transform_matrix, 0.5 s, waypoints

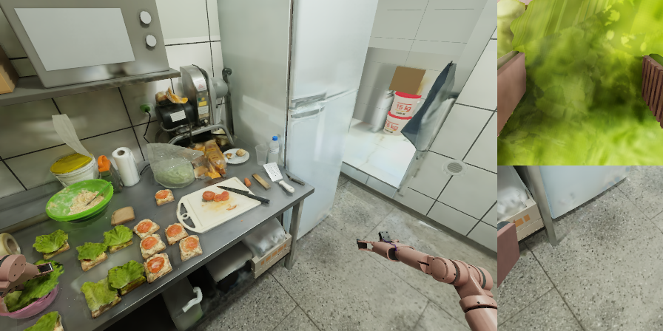R 570 -463 84, 73 -1 -68, 1 -100 2, 81. L 413 710 103, 37 33 -87, 66 -75 -1, 60. Base. Camera 54 -1 818, 81 1 -58, 0 -100 -1
right matrix: 0.684 0.010 0.729 0.570 0.024 -1.000 -0.009 -0.463 0.729 0.023 -0.684 0.084; gripper: 0.081
left matrix: 0.652 0.663 0.367 0.413 0.573 -0.748 0.333 0.710 0.495 -0.007 -0.869 0.103; gripper: 0.060
base: 0.000 0.000 0.000

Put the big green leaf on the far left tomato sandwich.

right matrix: 0.685 0.009 0.729 0.570 0.023 -1.000 -0.010 -0.463 0.729 0.023 -0.685 0.085
left matrix: 0.652 0.663 0.367 0.413 0.574 -0.748 0.332 0.710 0.495 -0.006 -0.869 0.103; gripper: 0.048
base: -0.001 0.000 0.001
